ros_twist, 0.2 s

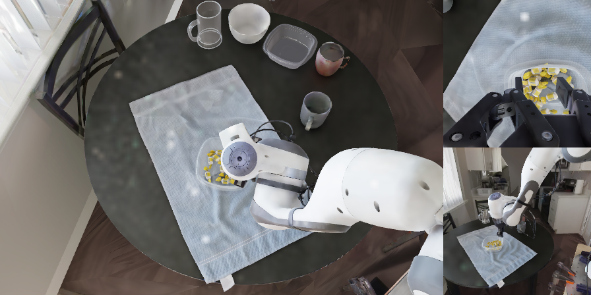R 630 40 139, 22 -37 -90, -41 81 -43, 42. Camera 329 394 1116, 35 -29 -89, -64 -77 0

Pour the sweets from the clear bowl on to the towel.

twist: {linear: {x: -0.003, y: 0.100, z: -0.023}, angular: {x: -0.12, y: -0.04, z: 0.16}}
gripper: {position: 0.042}
